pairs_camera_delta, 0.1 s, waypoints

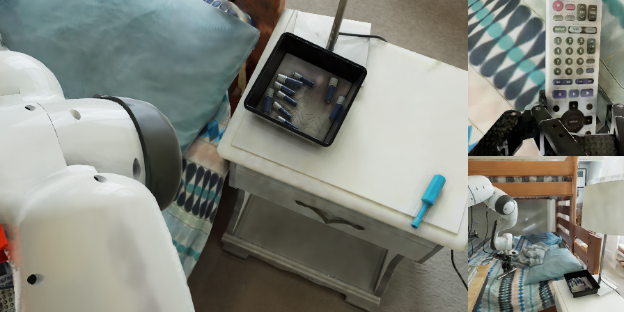R -397 207 1031, 16 55 82, -92 38 -8, 52. Camera 1123, 0 -41 -91

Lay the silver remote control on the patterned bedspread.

position x=-6 y=-1 z=+12 rotation rx=+1.9 ry=+0.1 rz=+1.0 grip=+21
